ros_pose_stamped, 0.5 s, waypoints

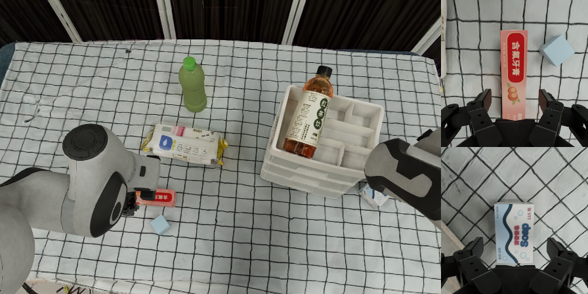R 524 -401 67, 0 0 -100, -72 -69 0, 85. L 442 228 75, -1 0 -100, -100 -3 1, 64. Camera 271 -2 871, 36 4 -93, 10 -100 0
right_pose: {position: {x: 0.5243, y: -0.4014, z: 0.0670}, orientation: {x: 0.920, y: -0.392, z: 0.000, w: 0.001}}
right_gripper: {position: 0.0849}
left_pose: {position: {x: 0.4415, y: 0.2282, z: 0.0754}, orientation: {x: 0.716, y: -0.698, z: -0.002, w: 0.003}}
left_gripper: {position: 0.0643}

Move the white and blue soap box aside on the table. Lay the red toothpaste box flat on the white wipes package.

right_pose: {position: {x: 0.5264, y: -0.4025, z: 0.0325}, orientation: {x: 0.920, y: -0.392, z: 0.002, w: 0.000}}
right_gripper: {position: 0.0329}
left_pose: {position: {x: 0.4428, y: 0.2290, z: 0.0419}, orientation: {x: 0.719, y: -0.695, z: 0.000, w: 0.001}}
left_gripper: {position: 0.0158}
